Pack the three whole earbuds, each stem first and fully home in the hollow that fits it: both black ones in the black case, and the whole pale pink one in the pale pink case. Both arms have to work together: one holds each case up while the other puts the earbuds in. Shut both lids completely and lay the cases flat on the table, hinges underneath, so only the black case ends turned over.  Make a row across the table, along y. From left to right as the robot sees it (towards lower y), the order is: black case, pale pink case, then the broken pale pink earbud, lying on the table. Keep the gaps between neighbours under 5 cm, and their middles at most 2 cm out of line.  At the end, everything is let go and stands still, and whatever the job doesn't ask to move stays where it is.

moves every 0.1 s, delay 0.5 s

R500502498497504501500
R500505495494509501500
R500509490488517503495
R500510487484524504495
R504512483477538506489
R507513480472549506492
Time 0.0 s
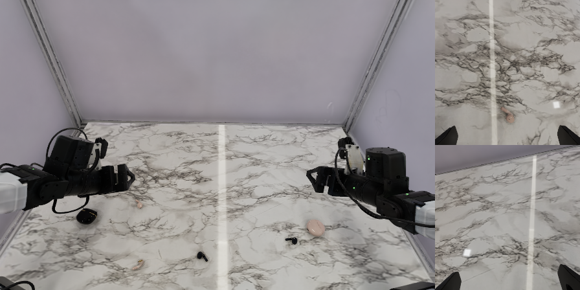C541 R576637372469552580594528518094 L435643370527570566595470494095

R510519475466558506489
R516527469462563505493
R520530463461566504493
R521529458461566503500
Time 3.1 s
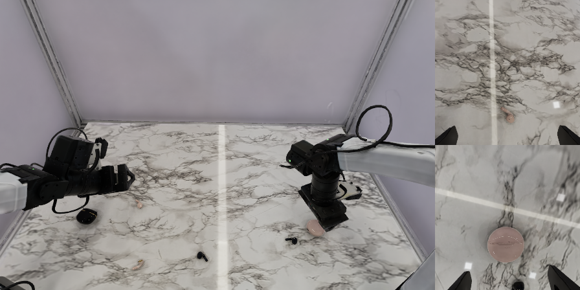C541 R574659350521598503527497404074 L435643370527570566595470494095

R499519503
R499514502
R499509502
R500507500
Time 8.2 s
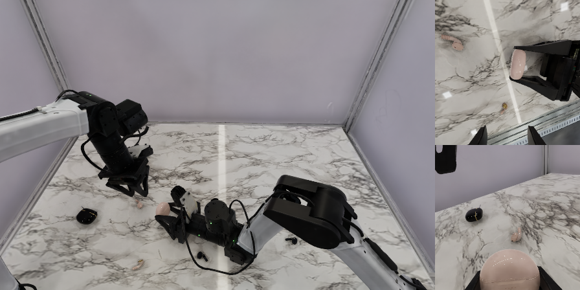C541 R461658355407505536536511593049 L455637352524597493594475478039

R493465497508497511490
R494466498507498510490
R496472497506499508490
R499482498503499505490
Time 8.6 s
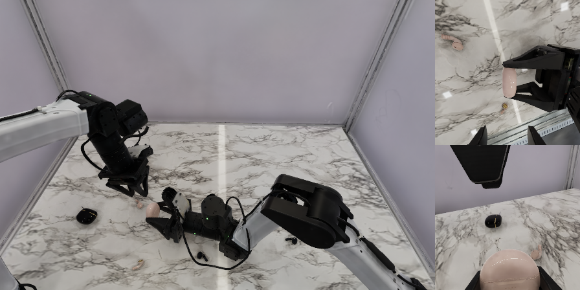C541 R458657352404502527527505596049 L455637352524597493594475478039

R500490498502500503490
R500493498
R500495499
R500497499
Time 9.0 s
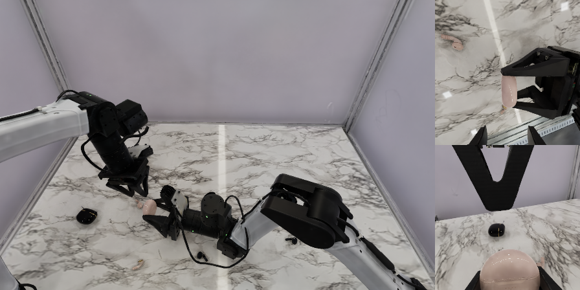C541 R456650352403495525525501597049 L455637352524597493594475478039

R499498499
R499498499
R499498499
hold
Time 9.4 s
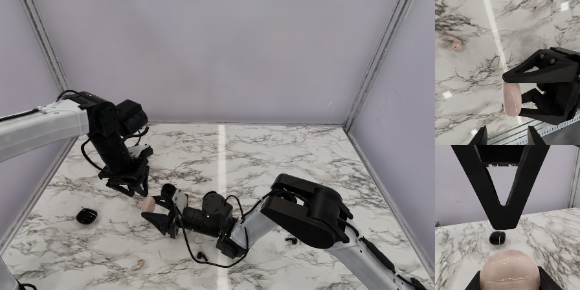C541 R456648352403491524525500597049 L455637352524597493594475478039

L500502500501500501500
L501504500502500501500
L502508500503500502500
L503509503505499502500
L505510506507498502500
L506511509509497501500
L506510510508497500500
L506507511508497499500
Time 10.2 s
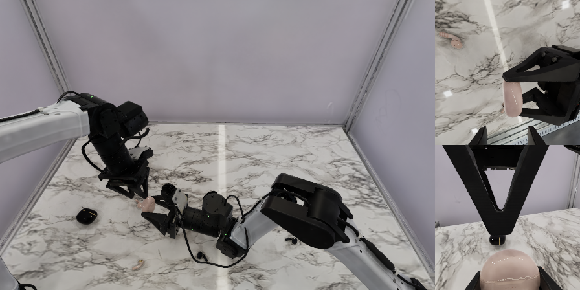C541 R456648352403491524525500597049 L455639350522597491594476477039

L505501512507496498500
L505499511507496498500
L504497510506496498500
L503496509505497499500
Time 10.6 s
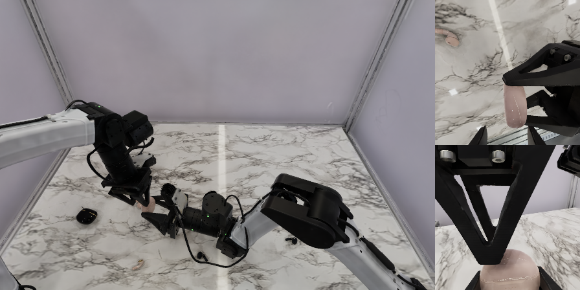C541 R456648352403492524525500597049 L455644349518598492595480475039

L503495508505497499495
L503495508504497499495
L503495508504497498494
L502495507504497498494
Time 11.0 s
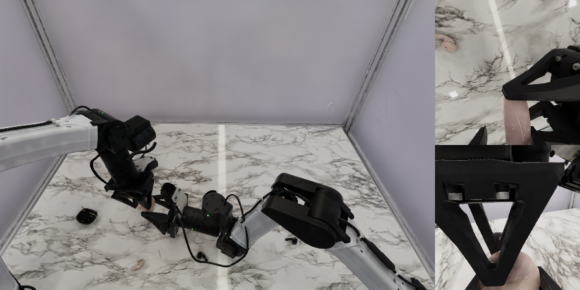C541 R456648352403492524525500597049 L456646350519598494595480475039

L502495506503498499494
L501495505503499499494
L499495504502499499494
L499495504502499500494
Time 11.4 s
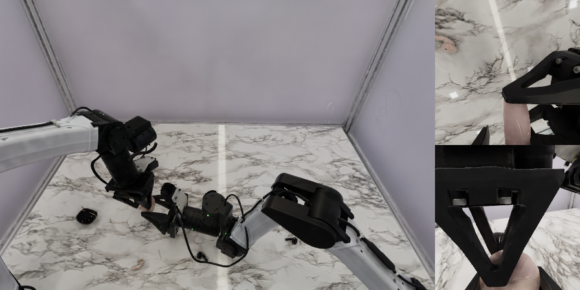C541 R456648352403492524525500597049 L456646350519598495595480476034

L498496503502499500494
L498496502502500500494
L498497502501500500494
L497498502501500501494
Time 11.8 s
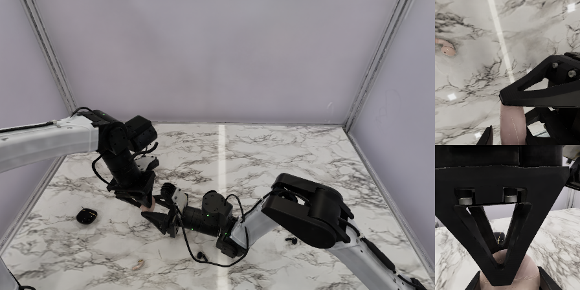C541 R456648352404492525525500597049 L457646351520598496595480476026

R501502499 L497500502500500501494
R501503499 L497500502500500501495
R501503499 L498500502500500501507
R501503499 L498500502
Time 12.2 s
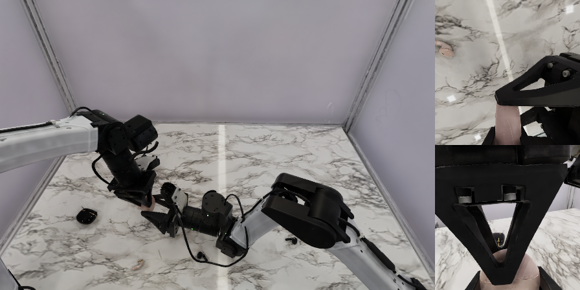C541 R456647352404491525525500597049 L458645351521598498595479476020

R501502500 L498500501
R501503500 L498500501
R501503499 L498501501
R500503499 L498501501
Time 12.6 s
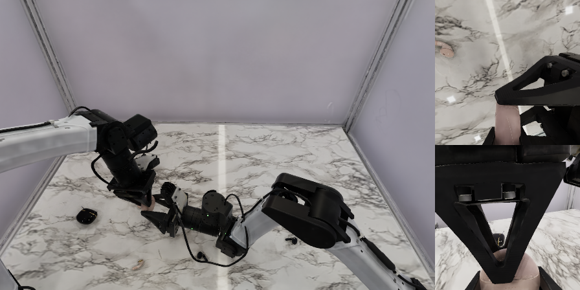C541 R456647352404491525525500597049 L458645351521598498595479476020

R500504499 L498501501
R501503499 L498501501
R501503500 L498501501
R501504499 L498501501
R501504499 L498502501
R500503499 L498502501
R500504499 L498502501
R501504499 L498502501
R500503499 L498501501499500498500
R501503500 L498501501499500495500
R501504500 L498501501498500490500
R500504499 L498501500497500486500
R500503498 L498501500496501479500
R499502499 L497498500495501473500
R500501500 L498497500494502468500
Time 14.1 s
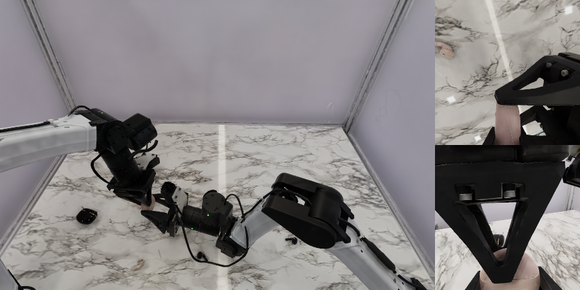C541 R456647352404490526526500597049 L458644351523597497594477476020

L498497500494502466500
L498497500494502465500
L498496500494502465500
L499496500495502466500
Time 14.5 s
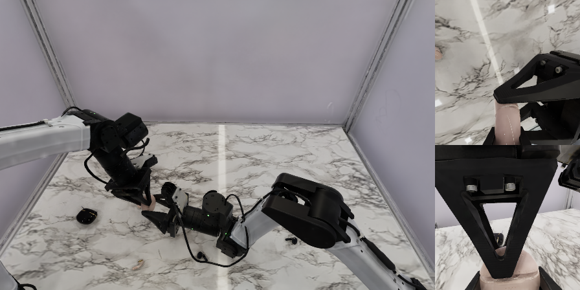C541 R457648352404491526526500597049 L458645351539592491589460477020

R499502499 L499497501495501468500
R499503499 L499498502495501467500
R500503499 L499498502495501466500
R500503500 L500497502495501469500
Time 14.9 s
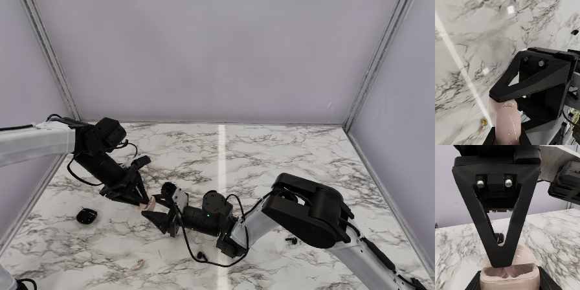C541 R457647352404491525525500597049 L457644351567573484570431482020

L500496501496500472500
L501493501498500479500
R500497499 L501492500500499484500
R500496499 L501492501500499489500
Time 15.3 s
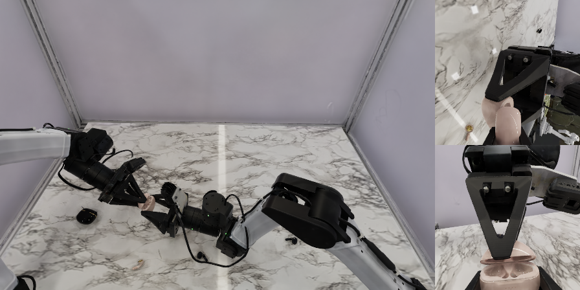C541 R456647352404491525526500597049 L457644351584550479549414487020

R500496499 L501492501501498491500
R500496499 L501492501500498491500
R500496499 L501492502500498491500
R500496499 L501492502500498491522
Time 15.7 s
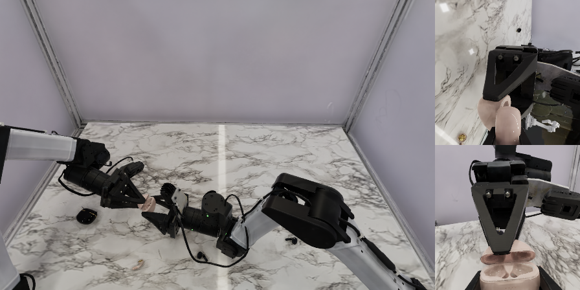C541 R457649352404493526526500597049 L456645351591535476534406490020

R500496499 L502492502499498491522
R499495500 L503491501498498491517
R498491502501501503490 L511491495498501492500
R498491503500501503490 L512491493498502492500
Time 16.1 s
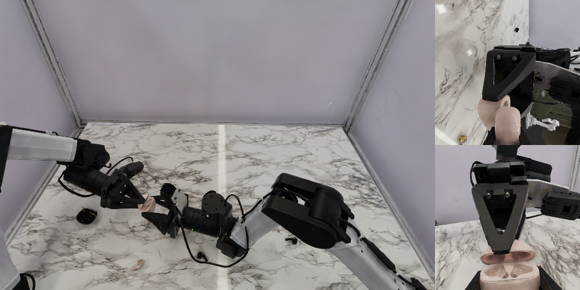C541 R456649352404493526526500597049 L456645351591535476533406488020

R498492503 L511490494498501492500
R498493503 L508491495497500493500
R498494502 L505494497497499495500
R498495502 L502496499498499497500
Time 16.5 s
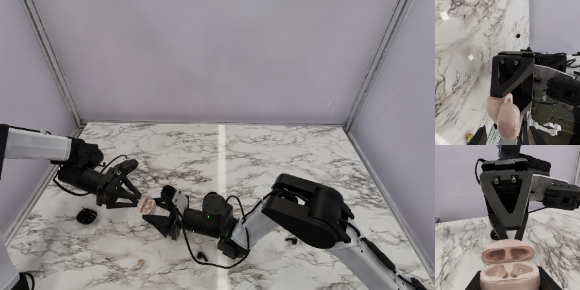C541 R457650351403494524524500597049 L453645354592535480533406488041

R499497502 L501497500
R499499502
hold
hold
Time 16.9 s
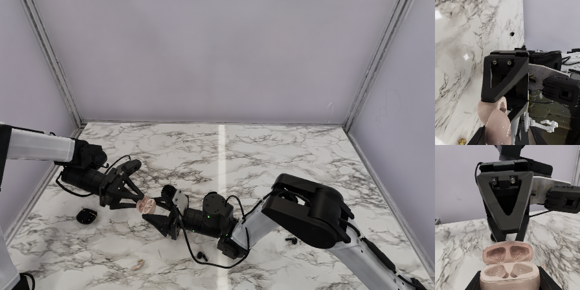C541 R457649351403493524524500597049 L455644353593530479528405489041

R501502501
R501502501
R501502501
R501502497 L497500500
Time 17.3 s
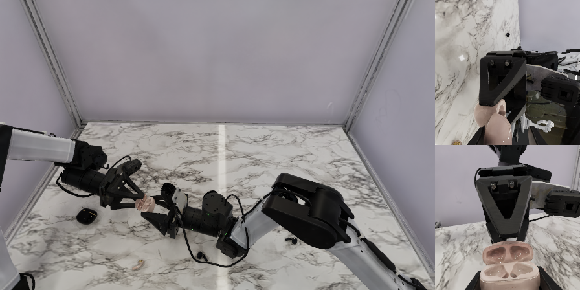C541 R456647351403491524524501597049 L456643353594528479526404490041

R502502493501501499490 L494500501
R505502480502501498490 L486500503
R508503469504502497490 L478500505
R510504457505502496490 L470501509501499502500
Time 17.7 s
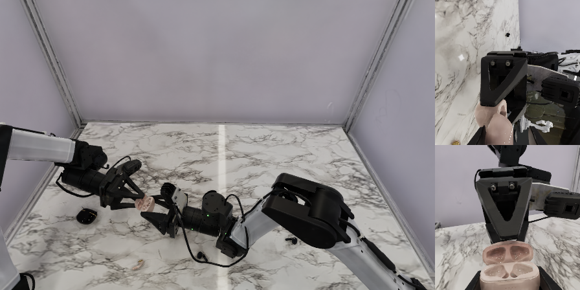C541 R456647351403491524524501597049 L456643353594528479526404490041

R509501452507502496490 L464501510501498504500
R508493465507503499490 L467505508500494513500
R508489478507503500490 L472509507499490522500
R506488493506504501490 L483514509498481536495
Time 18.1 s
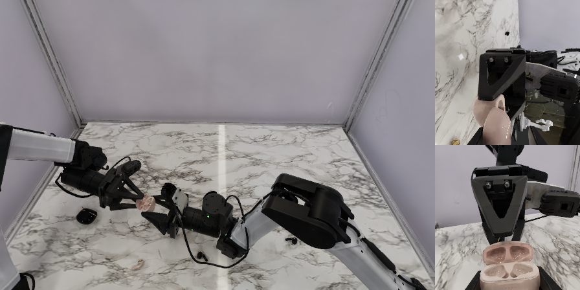C541 R458649350404493526526501596049 L455643352594527478526404491041

R506489499505503501490 L489517514498473546495
R505490501504502501490 L495522522498465554494
R505491500503501501490 L497527531497459558494
R505491499 L493533536496453561495
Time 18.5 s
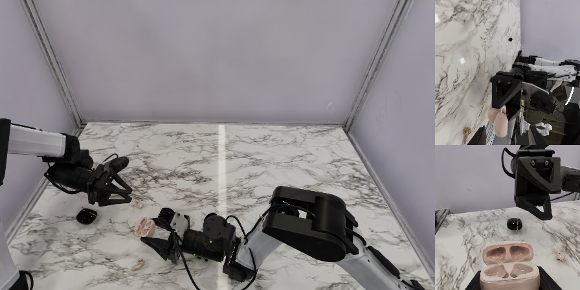C541 R458653335403497525525497597049 L445644356594532484531405494041

R504492498 L486533537498449562495
R503492499 L482527540501450560500
R502493500 L480523542505452558500
R501497500 L477524536504458549500
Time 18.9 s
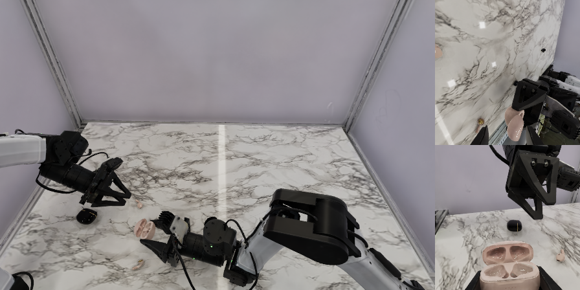C541 R459652335404496527527495596049 L447646355573568499568427503034

L475524528504465542500
R500503499 L474517521505476530500
R500503499 L477510518506484520500
R500503500 L481502514506491513500
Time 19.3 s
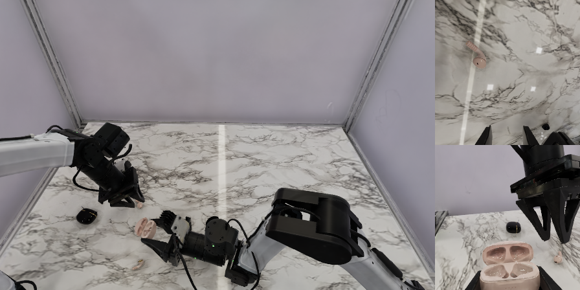C541 R460649335404495528528493596049 L451655361526596512590471534030

R500503500 L485497512506494510500
R500503500 L488496511505496509500
R500503500 L489496510505497508500
R500502500 L490496510504498508500
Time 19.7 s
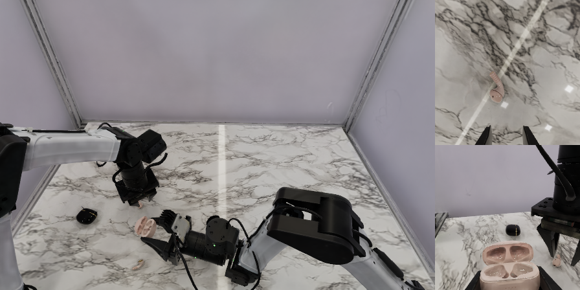C541 R460649335404494528528493596049 L449664366494599513584498555030

R500502500 L490496509504498507500
R499502499 L491497508504499507500
R499502499 L492498506503499505500
R500502500 L494499504502500504500
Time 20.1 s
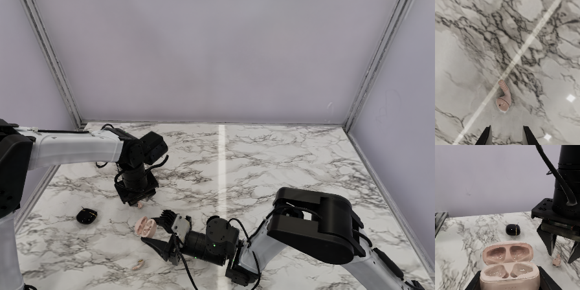C541 R460649335404494528528493596049 L448664367491599514582499558030

R500502501 L497499502
R500502500 L498500501
R500502499
R500502499
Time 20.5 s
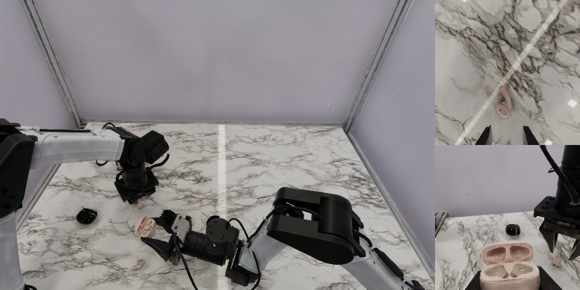C541 R460649335404494528528493596049 L446663368487598516581501559030

R500502500
R500502500 L501503499
R500502500 L501505499
R500502500 L501509499
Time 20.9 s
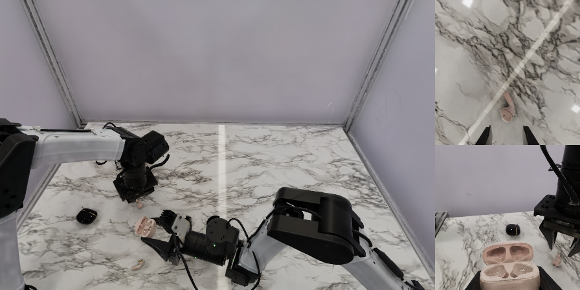C541 R460649335404494528528493596049 L445663369484597518581502559030

R500502500 L501514498
R500502499 L501520497499501500500
L501526496
L501526497
L502523498
L503516499
L503512499
L502509498
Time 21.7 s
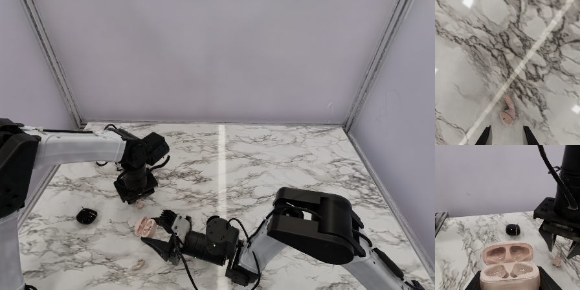C541 R460649335404494528528493596049 L445666369484597517581503559030

L502508498
L501508497500502499495
L501508497500502499495
L501508496500502499495
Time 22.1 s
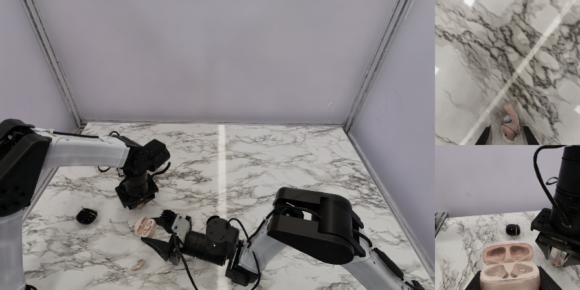C541 R460649335404494528528493596049 L445670369484597517581503559030

L501505497499502499495
L502503498500501499495
L502503498499501499495
L501503497499501500495
